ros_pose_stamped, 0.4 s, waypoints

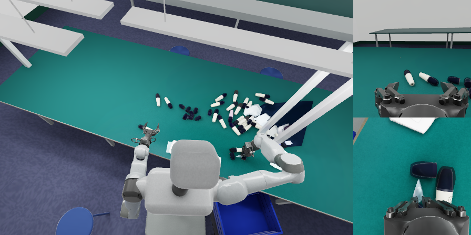R 342 -517 42, -5 13 -99, 98 21 -3, 12. L 528 213 211, 95 -13 -27, -14 -99 -1, 89. Camera -115 21 1454, 49 0 -87, 3 -100 1
right_pose: {position: {x: 0.3417, y: -0.5171, z: 0.0425}, orientation: {x: -0.629, y: -0.774, z: -0.033, w: 0.062}}
right_gripper: {position: 0.0122}
left_pose: {position: {x: 0.5283, y: 0.2134, z: 0.2111}, orientation: {x: 0.795, y: -0.056, z: 0.603, w: 0.039}}
left_gripper: {position: 0.0894}

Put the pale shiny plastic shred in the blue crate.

right_pose: {position: {x: 0.2781, y: -0.5279, z: 0.1011}, orientation: {x: -0.716, y: -0.690, z: -0.079, w: 0.073}}
right_gripper: {position: 0.0000}
